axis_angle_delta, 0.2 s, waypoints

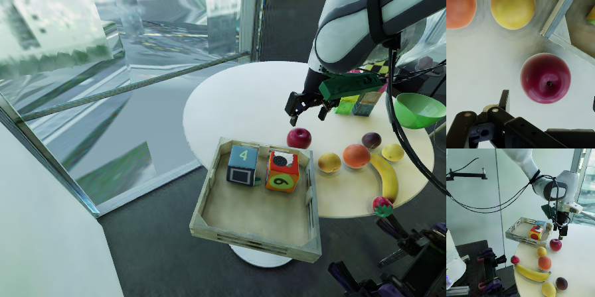R 596 -30 117, 0 -1 -100, 29 96 -1, 88. Camera 315 448 518, 58 -38 -72, -55 -84 0

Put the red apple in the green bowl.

position: 0.3 0.3 -0.4; rotation: 0.32 0.10 -0.94 2.0
